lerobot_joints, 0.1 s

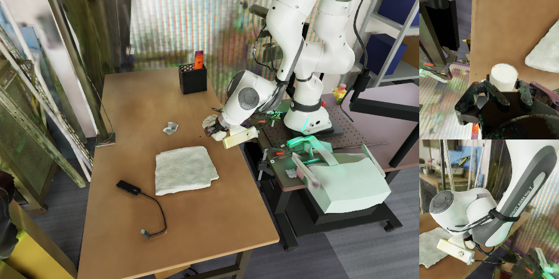R joints 59 9 -35 -146 -48 140 136, 429 75 47, 17 -53 -83, 95 32 -1, 62. Camera 599 866 764, -13 -72 -69, -98 18 0
{"j1.pos": 58.6, "j2.pos": 9.4, "j3.pos": -35.5, "j4.pos": -145.9, "j5.pos": -47.5, "j6.pos": 140.3, "j7.pos": 136.0, "grip.pos": 71}

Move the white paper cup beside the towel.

{"j1.pos": 58.8, "j2.pos": 13.4, "j3.pos": -35.3, "j4.pos": -144.7, "j5.pos": -48.6, "j6.pos": 141.8, "j7.pos": 138.5, "grip.pos": 70}
